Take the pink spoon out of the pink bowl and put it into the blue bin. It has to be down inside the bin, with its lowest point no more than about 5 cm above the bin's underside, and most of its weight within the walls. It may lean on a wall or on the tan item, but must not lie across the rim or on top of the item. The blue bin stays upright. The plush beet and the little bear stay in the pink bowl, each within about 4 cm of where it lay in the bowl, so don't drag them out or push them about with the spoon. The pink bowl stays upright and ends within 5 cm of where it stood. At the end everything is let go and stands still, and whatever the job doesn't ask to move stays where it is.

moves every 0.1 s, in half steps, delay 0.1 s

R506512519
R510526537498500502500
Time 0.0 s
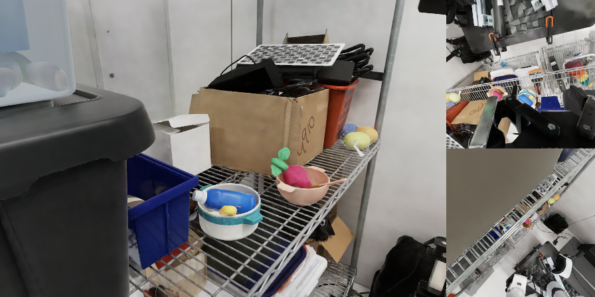C521 R539501297504598522420516443089e640408227

R517542562496500502500
R521552581
R524558591496500502500
R518546572
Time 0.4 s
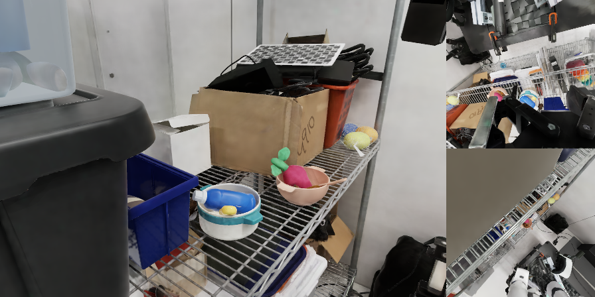C521 R541506304503598519419514444089e637407230

R516546570496498502500
R516546572
R519550583498496502500
R519540568
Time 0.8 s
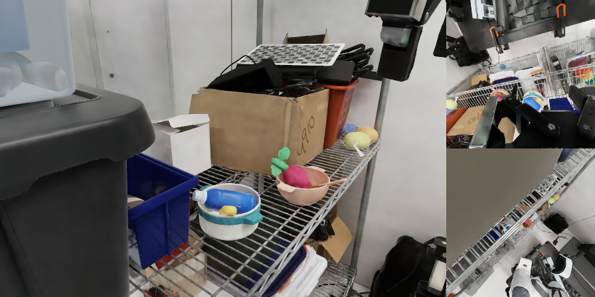C521 R544513313503599516418511444089e632405235

R518544570
R518546574498496500500
R519550583498496502500
R516540570
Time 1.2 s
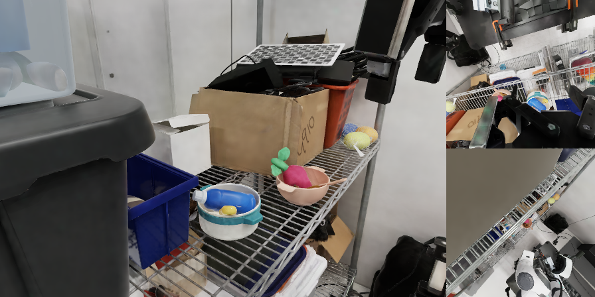C521 R547519322502599514418510444089e627404242

R514540576498498500500
R513542580498498500500
R512546590498496502500
R510538576
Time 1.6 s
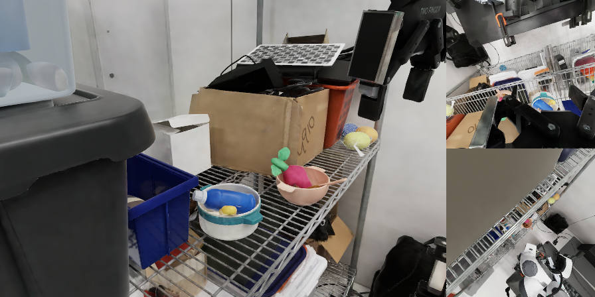C521 R550526331501599512417508444089e623404249

R513540580498496500500
R513542582498496500500
R514546590498498500500
R512538578
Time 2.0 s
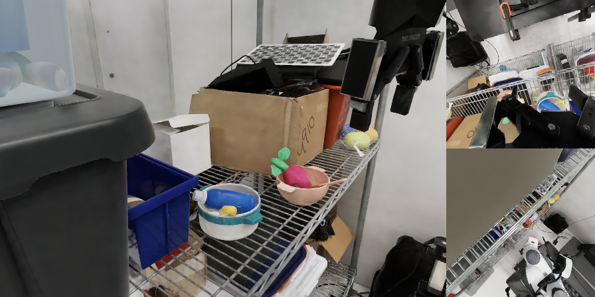C521 R552532341500600510417506444089e618404258

R511542580498498500500
R513546584498496502500
R514550592498496502500
R512540576
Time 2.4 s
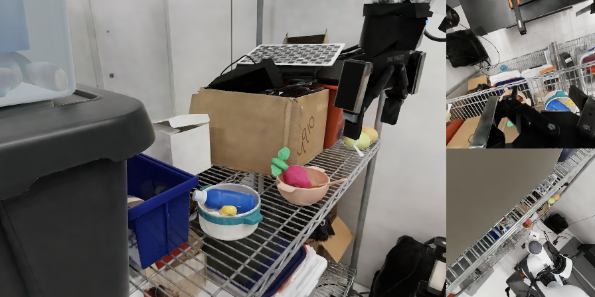C521 R555538350500600508417505444089e613406267

R510542578496498504500
R509544579496498504500
R511548588495500506500
R508540573
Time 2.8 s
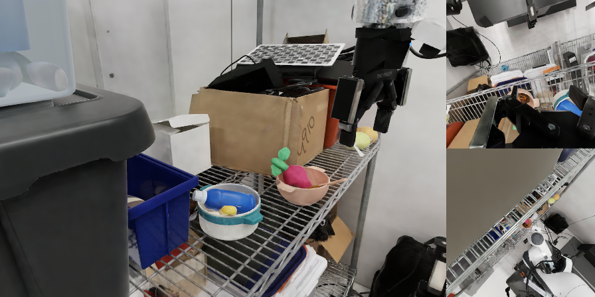C521 R558545360500600506417504444089e609410276

R508544575
R508548577498498504500
R507548579
R507540569
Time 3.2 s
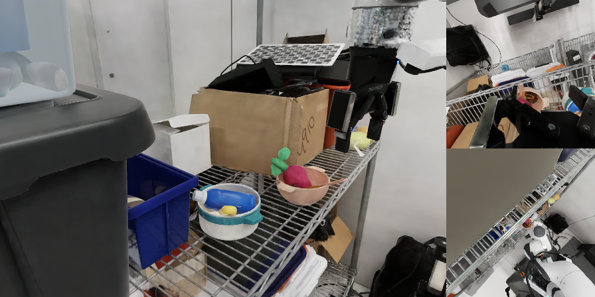C521 R561551369500600504417502444089e606414285

R505538563
R502534555500498504500
R501530548
R501526544
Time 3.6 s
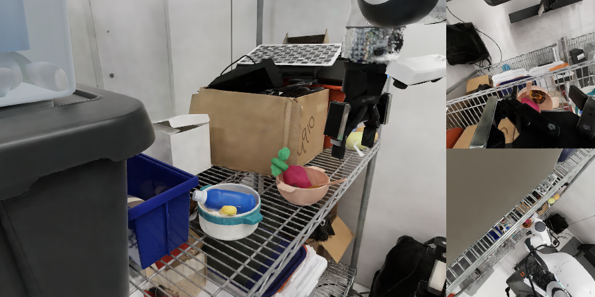C521 R562557376500600503417501444089e604418292

R502522540
R500516534
R499510528
R498510522
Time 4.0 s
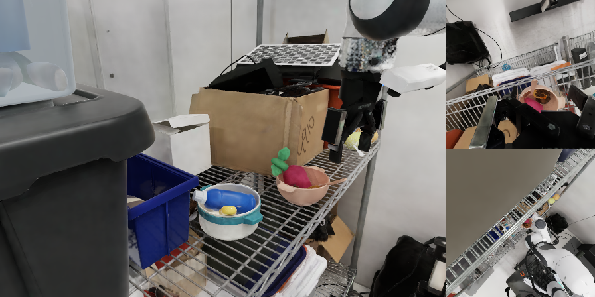C521 R563561380500600502417501444089e603421296

R498512518
R500514518
R500516516
R500512516
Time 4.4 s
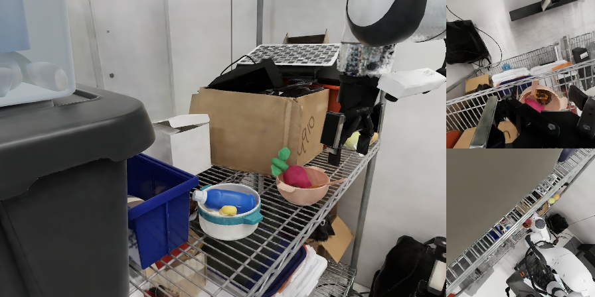C521 R563563380500600502417501444089e603423298

R500506516
R498500516
R498498516
R498496514
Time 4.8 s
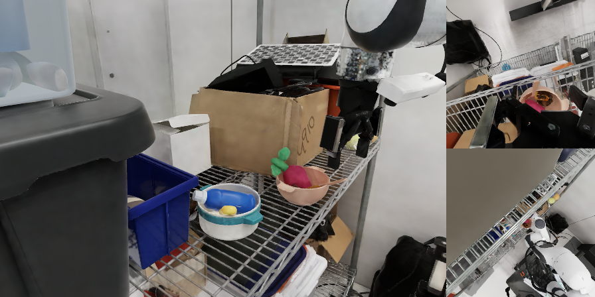C521 R563564381499600502417501444089e603423299

R501498512
R501500508
hold
hold
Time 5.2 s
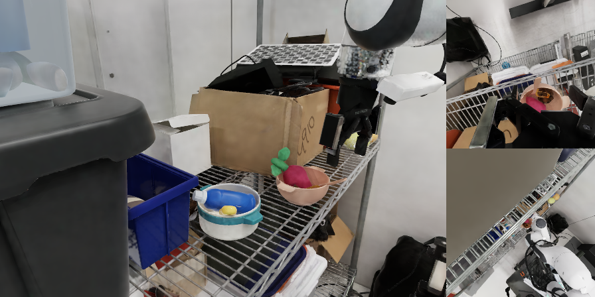C521 R563564383498600503417500444089e603424299

hold
hold
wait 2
R498522504500504500476
R495546510500508500476
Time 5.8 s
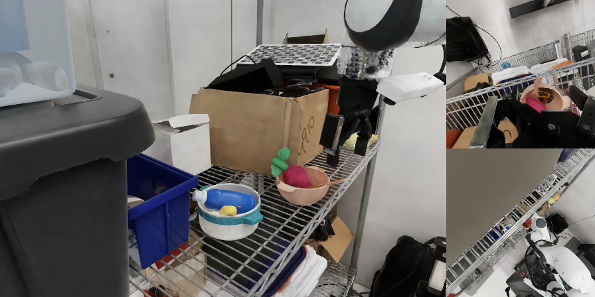C521 R563564383498600503417500444087e602424300

R493562511500510500460
R495572511498510500468
R495562511498510498471
R495550511500508498481
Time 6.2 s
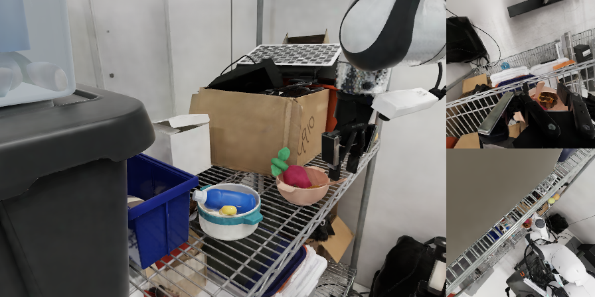C521 R562572383498600503417499445050e601428303

R495530510500508498488
R495518508502508498500
R496506504502506498464
R496500502502506498467
